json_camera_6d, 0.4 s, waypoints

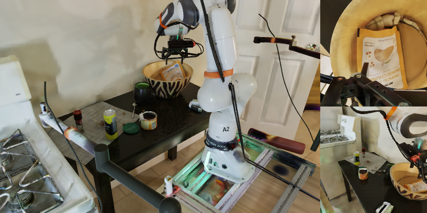R 82 -252 1662, -3 80 60, -99 6 -13, 88. Camera 859, 0 -85 -52
{"arm": {"position": [0.082, -0.252, 1.662], "rotation": [0.142, 0.598, -0.789, -0.990, 0.064, -0.129], "gripper": 0.088}}

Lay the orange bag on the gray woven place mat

{"arm": {"position": [0.109, -0.250, 1.728], "rotation": [0.170, 0.603, -0.780, -0.985, 0.068, -0.161], "gripper": 0.087}}
